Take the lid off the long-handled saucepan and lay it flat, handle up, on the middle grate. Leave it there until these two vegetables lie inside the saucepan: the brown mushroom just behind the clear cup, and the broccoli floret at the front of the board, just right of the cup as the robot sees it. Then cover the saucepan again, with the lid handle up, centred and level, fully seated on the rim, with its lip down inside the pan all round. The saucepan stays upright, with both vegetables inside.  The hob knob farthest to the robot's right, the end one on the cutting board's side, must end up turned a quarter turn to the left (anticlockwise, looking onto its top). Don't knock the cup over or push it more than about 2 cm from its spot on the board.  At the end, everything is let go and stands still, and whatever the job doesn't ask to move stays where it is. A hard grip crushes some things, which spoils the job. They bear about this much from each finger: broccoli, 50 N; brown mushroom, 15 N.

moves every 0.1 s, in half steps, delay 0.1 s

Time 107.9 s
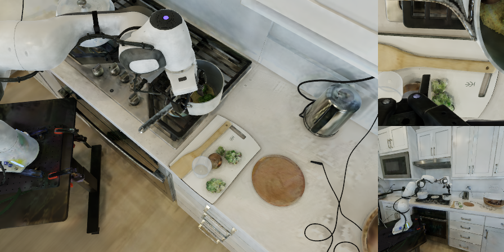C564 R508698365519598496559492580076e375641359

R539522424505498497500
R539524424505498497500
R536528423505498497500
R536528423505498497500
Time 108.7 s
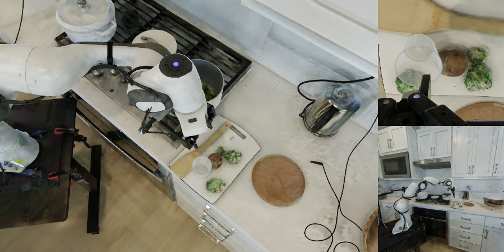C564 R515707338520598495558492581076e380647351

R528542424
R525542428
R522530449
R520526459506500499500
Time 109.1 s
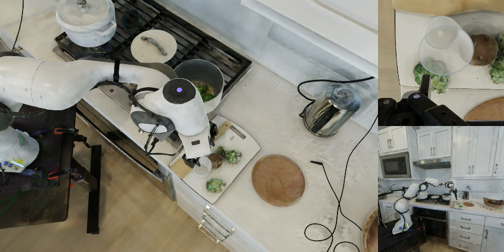C564 R517713326521598494558493581076e383650347

R520520468
R519518471
R517518472504500498500
R516514477
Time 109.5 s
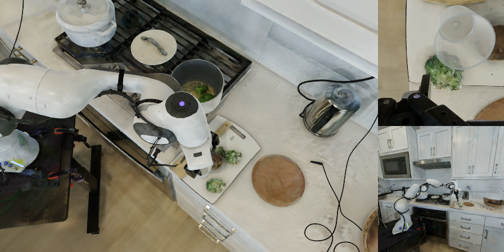C564 R518717320520598494558493581076e385653345

R514512482
R513510485
R513510485505500497500
R514510482505500497500
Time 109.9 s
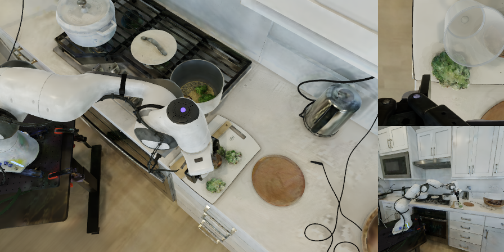C564 R519719317520598493558494581076e386654344

R514510482506500499500
R513508485506500499500
R512506492506500499500
R510504497506500499500
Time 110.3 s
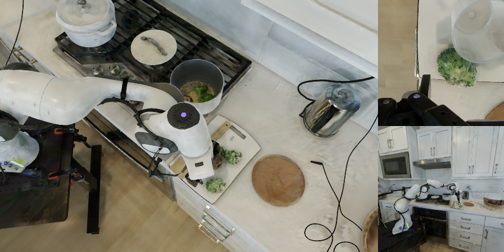C564 R519720314520598493558494581076e386655343

R509502500506500499500
R507500501506500499500
R507500501506500499500
R506500499506500499500
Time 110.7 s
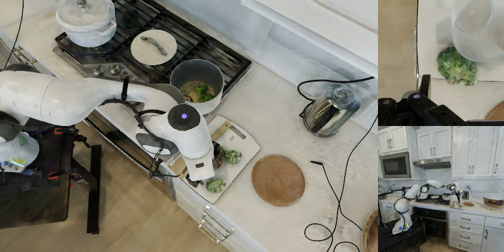C564 R520720314521598493558493581076e387656343

R503502501
hold
R497500504
R495500504
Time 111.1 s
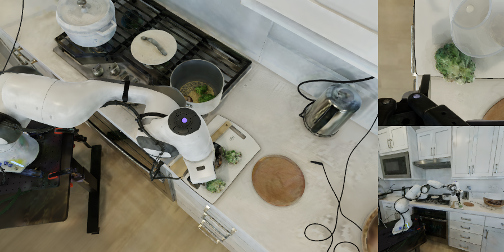C564 R521721314522597495558491581076e388657342

R495498504
R495498504
R497500504
hold
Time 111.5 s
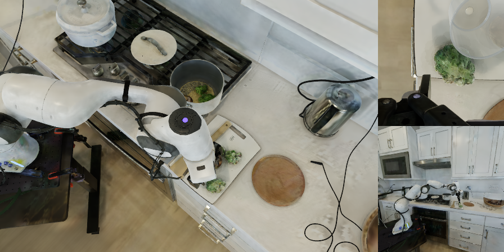C564 R521721314521598495558491581076e388658342

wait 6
R511512490501498497500
R524526482503496496500
R542540471505494493500
R556550464506494490500
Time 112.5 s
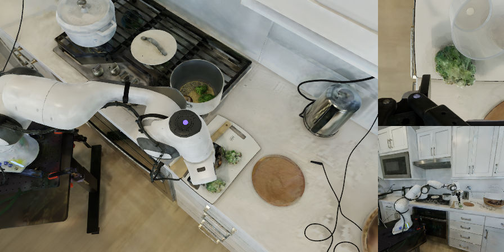C564 R521722313521598497557490582076e388659341

R558564468506494490500
R556572473504496489500
R544572486503496492500
R537568493500498491500
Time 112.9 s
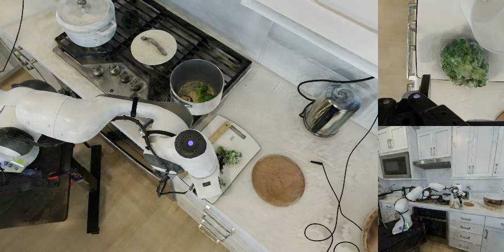C564 R525731309522597501555487582076e392668338

R530556499498498492500
R526544499498500492500
R521526499498500492460
R520514499498500492460
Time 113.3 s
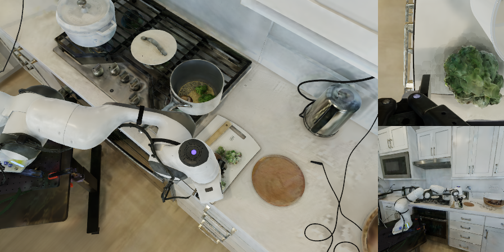C564 R527740308523597501555486583075e394673337

R516506501499500494460
R515502499499500494460
R513502500499500494460
R513502500499500494460
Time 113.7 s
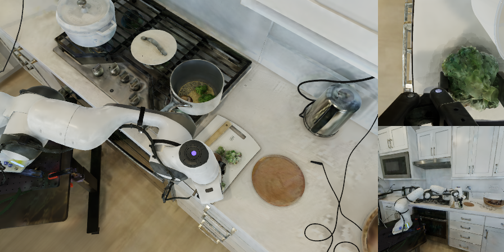C564 R528741308524597501555486583044e395673337

R511504499497498495460
R507504501498498496460
R505482497498500496460
R505462497498500496460
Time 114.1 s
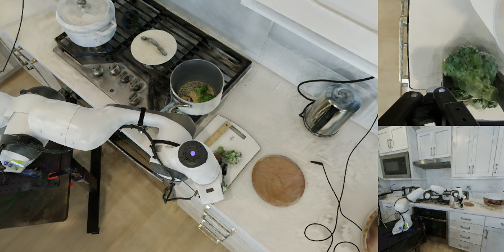C564 R530741308526596501554485583041e395674337

R507428497497500493490
R508396498496500491490
R510376506492502488490
R508372516491502486490
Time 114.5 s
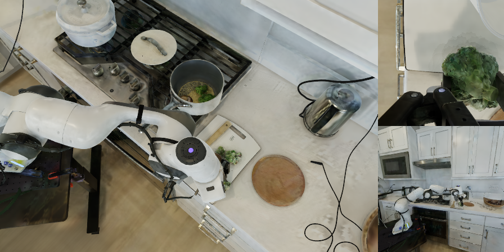C564 R532733307531595500553483583041e394672337

R501408515492502493490
R493448508494504496490
R486482498495504503490
R484500490495506504490
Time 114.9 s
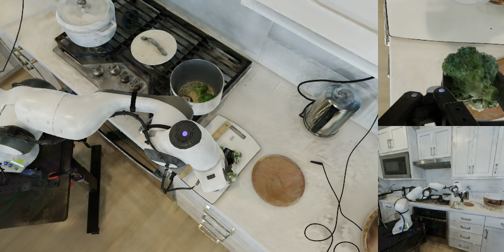C564 R534719310537593499550481584041e392667339

R484500490495506504490
R487496491495506504490
R488494494496506502490
R490492498
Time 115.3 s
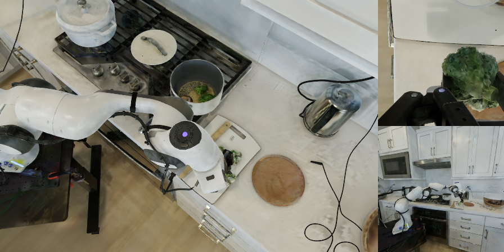C564 R534720309536593498552482584041e392667339

R491494500
R493496499
hold
hold
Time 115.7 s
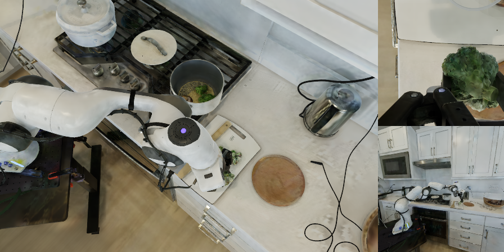C564 R532719309535593496553484583041e391664340

R502504499
R504504500
R504502500
R504500500
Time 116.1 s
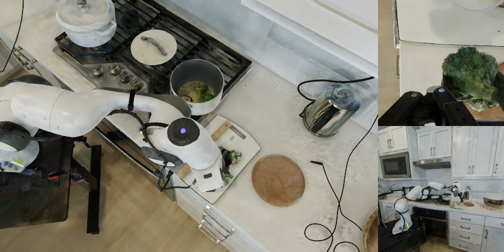C564 R532719309535594496553484583041e391664340

R504500500
R504500500
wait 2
R501484520500496500490
R494468538
R488450559498492501490
R480438574499492503490
R470438581500492504490
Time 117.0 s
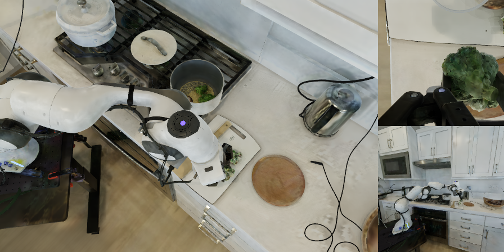C564 R533715314537593496551484584041e390662342

R459444582499492507490
R452452581501492511490
R448456582501492511490
R447460583502492513490
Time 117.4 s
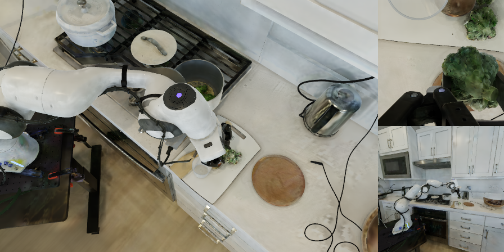C564 R532706326538592496547484587041e387656346

R445462584502492513490
R444466587500492513490
R445468588500492513490
R446472590500492513490
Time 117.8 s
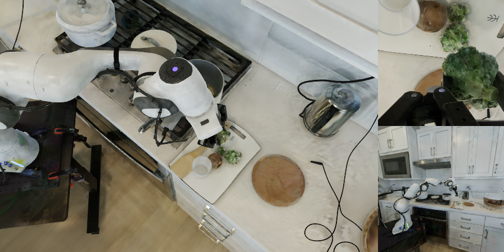C564 R528699339536593497544486589041e384651351

R446474590502492513490
R445476588502490514490
R443480589502490514490
R443482589501490515490
